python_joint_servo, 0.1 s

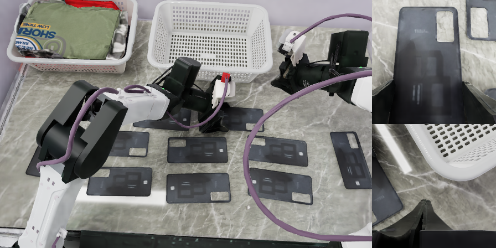R joints -1 103 67 -12 -41 -46, 443 -226 107, 53 64 -55, 82 -55 14, 2. L joints -35 136 88 9 52 33, 386 -105 19, -5 -92 -39, -100 6 -1, 75. Camera 9 12 702, 46 0 -89, 1 -100 0
right.servo_j([-0.024, 1.797, 1.166, -0.215, -0.710, -0.794])
right.gripper.move(0.002)
left.servo_j([-0.613, 2.379, 1.539, 0.165, 0.908, 0.571])
left.gripper.move(0.075)

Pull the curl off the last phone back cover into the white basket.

right.servo_j([-0.021, 1.793, 1.163, -0.218, -0.707, -0.789])
right.gripper.move(0.000)
left.gripper.move(0.063)
